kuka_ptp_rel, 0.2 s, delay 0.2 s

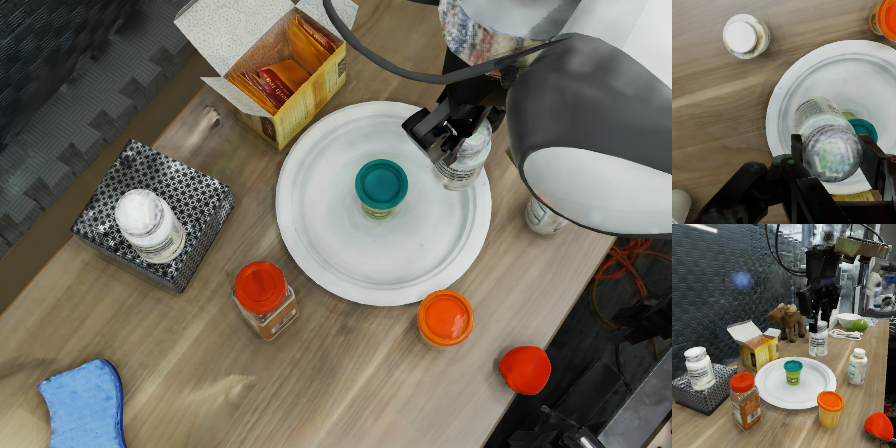R joints 5 -8 5 -130 -1 122 16, 484 84 162, 0 -1 -100, 9 100 -1, 40. Camera 361 354 736, 23 -23 -95, -69 -72 0

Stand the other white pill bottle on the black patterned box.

PTP_REL {A1 0.00, A2 -0.03, A3 0.00, A4 -0.06, A5 0.00, A6 0.03, A7 0.01}
GRIP(0.0)
